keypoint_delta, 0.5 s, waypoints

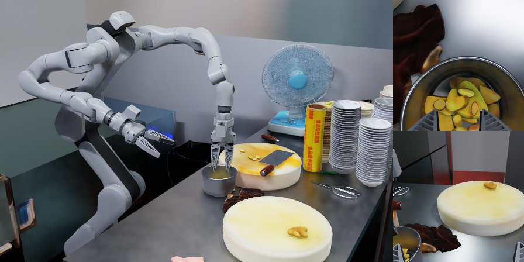R -125 637 1544, 87 38 -32, -35 3 -94, 119. L 106 769 1644, -4 98 -20, -98 0 19, 44. Camera 875, 0 34 94, 100 0 0

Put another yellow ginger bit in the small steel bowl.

L578483655504506525515506557
